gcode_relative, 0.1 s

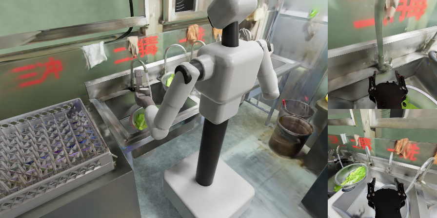R 367 -440 247, 89 37 -26, 39 -92 2, 70. L 589 182 43, 91 -29 -31, -32 -95 -6, 70. Camera -527 719 768, 65 -46 -60, -57 -82 0

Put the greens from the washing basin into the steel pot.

T2 G91 G1 X-23.7 Y7.5 Z-26.1 A5.4 B2.3 C-6.3 S70.2
